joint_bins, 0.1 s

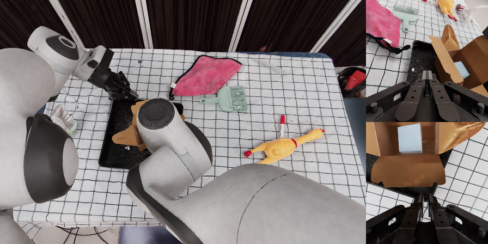R joints 19 1 18 -144 -1 145 -20, 374 33 138, 1 0 -100, 23 -97 0, 8. L joints -6 37 15 -97 -53 97 76, 593 156 128, -23 -73 -64, -96 8 27, 1. Camera 193 -11 853, 38 -1 -93, -2 -100 1

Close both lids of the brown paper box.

128 129 128 129 128 128 128 26 128 127 128 126 128 129 128 0
